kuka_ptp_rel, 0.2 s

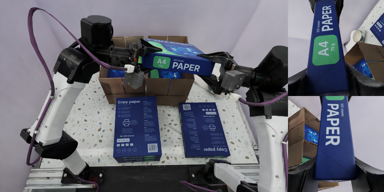R joints -6 65 86 -22 -78 -63, 272 -164 481, 30 95 -1, 46 -13 88, 49. L joints -35 101 136 -55 52 82, 285 -36 494, 1 -98 -21, -41 19 -89, 51. Camera -80 -1 851, 54 1 -84, 0 -100 -2

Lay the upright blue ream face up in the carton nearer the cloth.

R: PTP_REL {A1 -0.04, A2 -0.05, A3 0.10, A4 -0.43, A5 0.10, A6 -0.40}
R: GRIP(5.7)
L: PTP_REL {A1 0.08, A2 -0.08, A3 -0.31, A4 0.29, A5 0.12, A6 0.04}
L: GRIP(7.0)
